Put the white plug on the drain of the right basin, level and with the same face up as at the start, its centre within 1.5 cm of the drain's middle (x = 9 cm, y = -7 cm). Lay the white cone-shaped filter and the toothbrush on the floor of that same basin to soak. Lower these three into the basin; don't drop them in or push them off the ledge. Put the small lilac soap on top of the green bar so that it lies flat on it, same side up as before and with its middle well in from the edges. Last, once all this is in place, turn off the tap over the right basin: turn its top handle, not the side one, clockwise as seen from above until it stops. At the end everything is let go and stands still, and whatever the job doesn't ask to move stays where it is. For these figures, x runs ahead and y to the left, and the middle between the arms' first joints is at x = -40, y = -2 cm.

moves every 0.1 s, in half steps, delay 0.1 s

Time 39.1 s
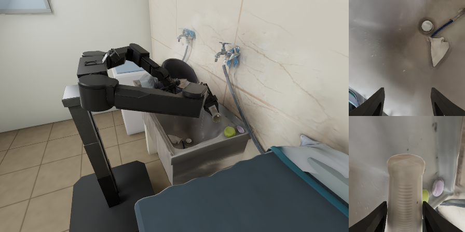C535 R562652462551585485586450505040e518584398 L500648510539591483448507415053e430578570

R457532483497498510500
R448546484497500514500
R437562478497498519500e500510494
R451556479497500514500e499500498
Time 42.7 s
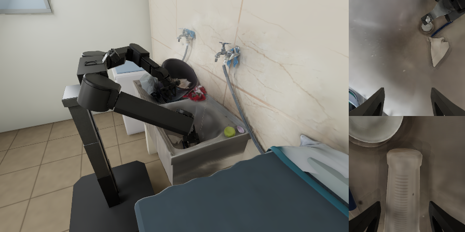C535 R534716452523596484597478507055e512613406 L500648510539591483448507415053e430578570

R500498500
R499490503
R495480504
R492470507
R492456512
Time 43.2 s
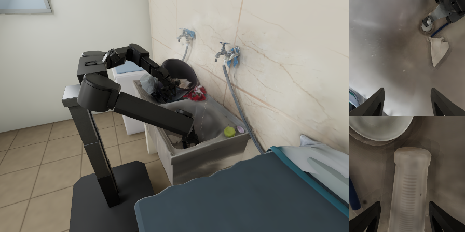C535 R531716452522596483597479508055e512614406 L500648510539591483448507415053e430578570

R501442508
R507452508
R507472508
R503488503
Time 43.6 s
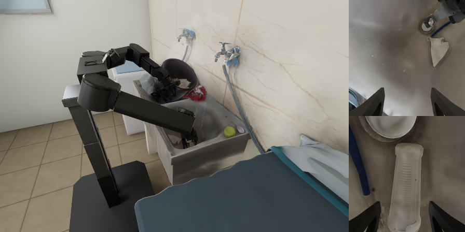C535 R530710453523596483597478509055e513610404 L500648510539591483448507415053e430578570

R505488502
R505488502
R505488502
R507488501
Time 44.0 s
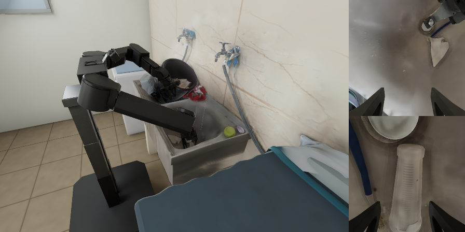C535 R530710454523596483597479509055e513610404 L500648510539591483448507415053e430578570

R509490501
R504496500
Re499506492
hold
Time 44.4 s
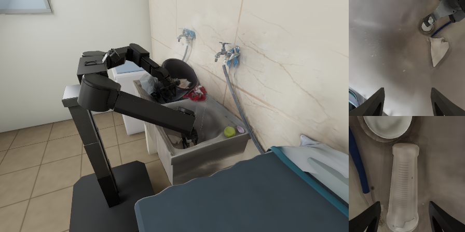C535 R531708454523596483597478508055e513610404 L500648510539591483448507415053e430578570

R499504498
R495508493
R495508493
R496486495
R495466498
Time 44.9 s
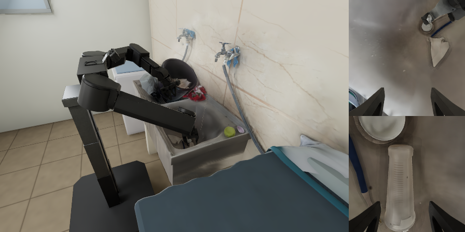C535 R532707455523596484597478507055e513609403 L500648510539591483448507415053e430578570

R509424501498478501500
R526388507496458500500
R550370506491446495495
R550382501490438496495
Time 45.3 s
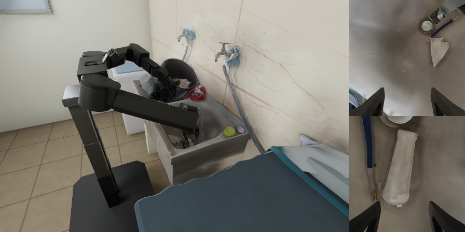C535 R532694452523596484594482528054e516599399 L500648510539591483448507415053e430578570

R542398492486436497492
R546396486485438495500
R553392477487440494494e501418476
R557392471486440493500e497424465
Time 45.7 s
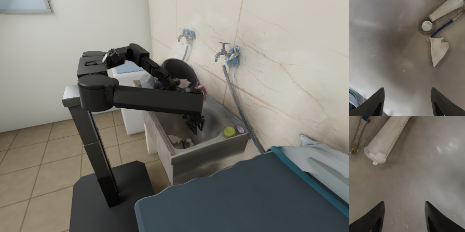C535 R540674450531594486570487570045e518581398 L500648510539591483448507415053e430578570

R555398461487442494494
R557394460487440490500
R557394453487442488493
R551402445485442491495
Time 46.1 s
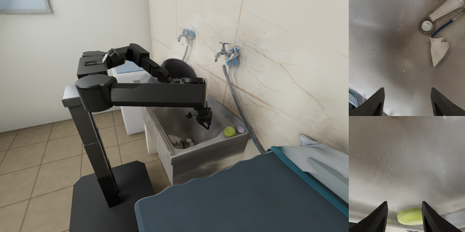C535 R553656440541591492531494595038e517567390 L500648510539591483448507415053e430578570

R540460460489460494500
R531512475492482497500e500510485
R516538491494494500500e510542494
R503536501502502506500
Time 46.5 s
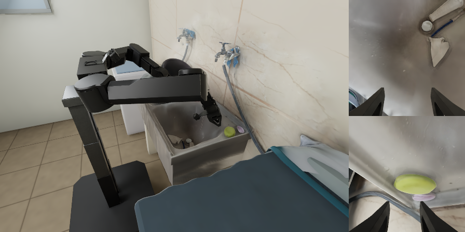C535 R562649433547588496506501600034e515559384 L500648510539591483448507415053e430578570

R509512501
R516502498
R510504498e501516493
R506504498e501516493
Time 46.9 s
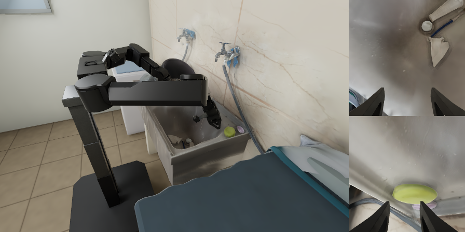C535 R563652433546589497506500600034e516563384 L500648510539591483448507415053e430578570

R498504501
hold
hold
R503498503
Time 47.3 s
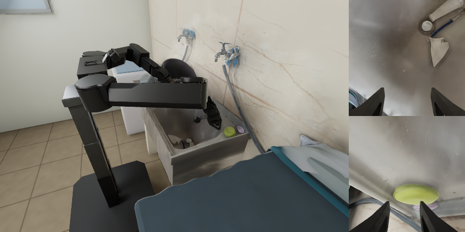C535 R563653433546589497507500600034e516565383 L500648510539591483448507415053e430578570

hold
hold
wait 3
R508520503
R517538504
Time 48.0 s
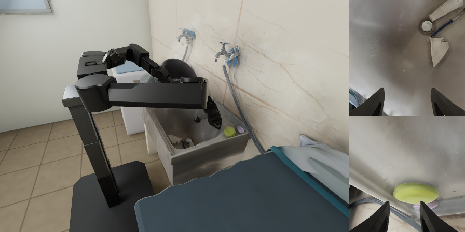C535 R564653433546589497507500600034e516565383 L500648510539591483448507415053e430578570

R523552499
R523552504496498501500
R522542500
R518532497e504538505
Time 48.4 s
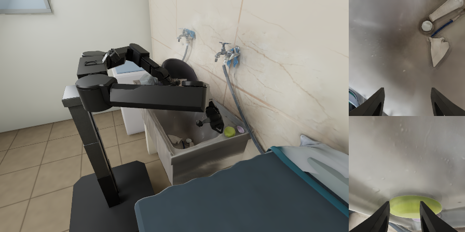C535 R568661434545589498507499600034e517570386 L500648510539591483448507415053e430578570

R516524498e504534499
R509522507
R516506502
R516500507
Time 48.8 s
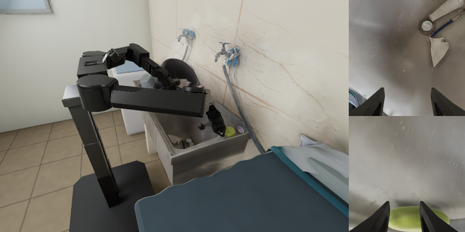C535 R571666434545589497507500600034e518576388 L500648510539591483448507415053e430578570

R515500509
R514502507
R514500503e500510506
R514500503e501512504
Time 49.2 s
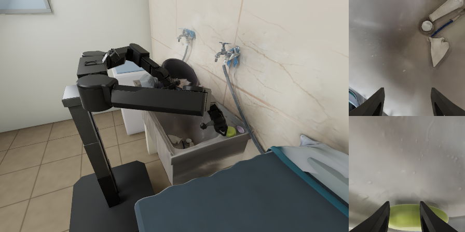C535 R574665435545589497507500600034e518576390 L500648510539591483448507415053e430578570

R507504508
R509502507
R501496508
R494494507
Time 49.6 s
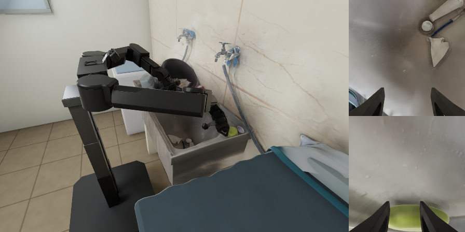C535 R576666434545589496508500600034e518577390 L500648510539591483448507415053e430578570

R483480507
R476466510
R491440510502482495519
R517412510504468488519
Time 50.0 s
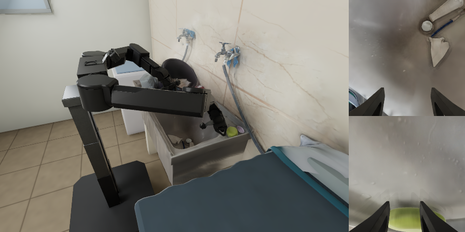C535 R572664435544590497505501600038e518576389 L500648510539591483448507415053e430578570

R541414505502466484524
R547438505501466487514
R552466507498470490518e498494490
R559472502498478490511e500508494
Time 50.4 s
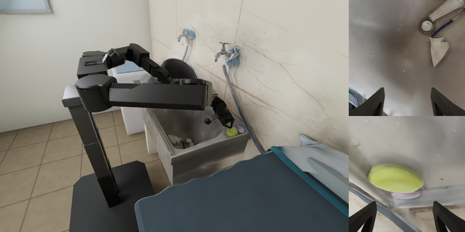C535 R578652439550586511482498598064e517567385 L500648510539591483448507415053e430578570

R555478502503488492506
R536508498500492496500
R528518500499494498500
R522522502
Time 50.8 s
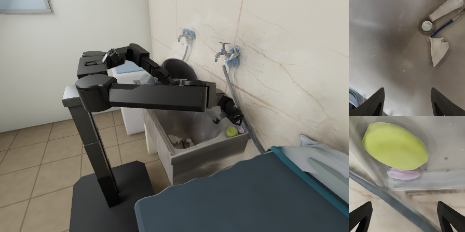C535 R589647440553583519469498595074e517569384 L500648510539591483448507415053e430578570

R517516506497496499500e504526511
R513510506e503524503
R507514506
R509512505
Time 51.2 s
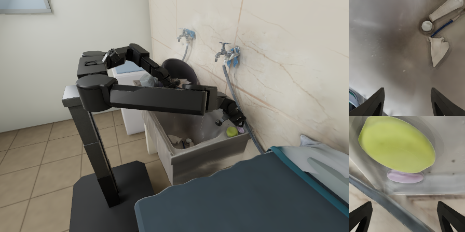C535 R591650441553583519467500594074e517572386 L500648510539591483448507415053e430578570

R507508508
R504508511
R504508511
R503506507
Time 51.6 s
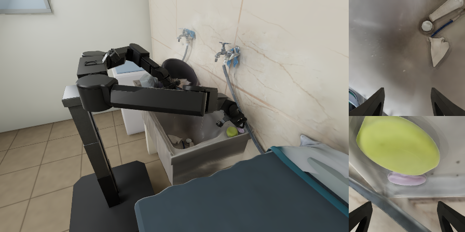C535 R593652440553583519467499594074e518574387 L500648510539591483448507415053e430578570

R500504506
R499502507
R499500509
R499502507
R497502508
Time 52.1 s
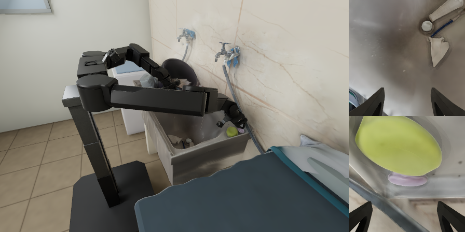C535 R594653441553583519467500594074e518575388 L500648510539591483448507415053e430578570

R498502505
hold
hold
hold
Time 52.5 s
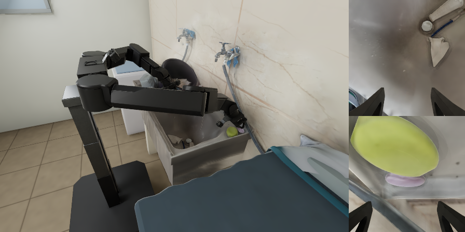C535 R593653441553583519467500594074e518575389 L500648510539591483448507415053e430578570

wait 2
R507514506499502498505
R513530512500506496505
R515542516500508496500
R516542513501508497500
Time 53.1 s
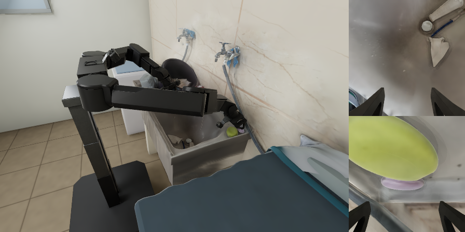C535 R594657443554582518468500595078e518578391 L500648510539591483448507415053e430578570

R523530504501506497500
R527522498
R525518492
R520522492
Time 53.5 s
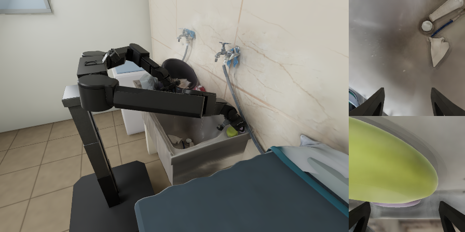C535 R598662446555581518470500595078e518583398 L500648510539591483448507415053e430578570

R516526491
R513530488
R499528487497502503496
R497530486
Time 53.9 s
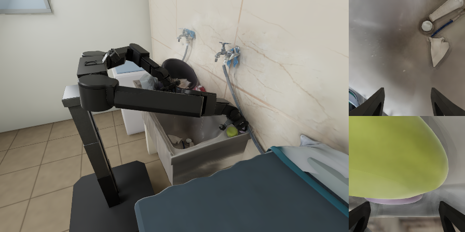C535 R601662447558580518471499596078e518585401 L500648510539591483448507415053e430578570

R495530487497502503492
R491530489498502505494
R489530489
R486530493
